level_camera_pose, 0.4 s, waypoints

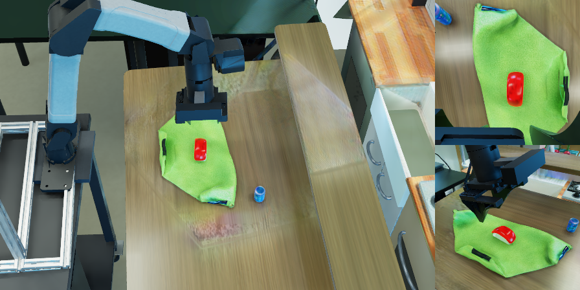R -31 1086 930, 5 97 -24, -100 5 -1, 61. Camera 1148, 0 79 62, 100 0 0
R492772483505597476400505499061

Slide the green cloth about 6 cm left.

R489781484499598480400498497060
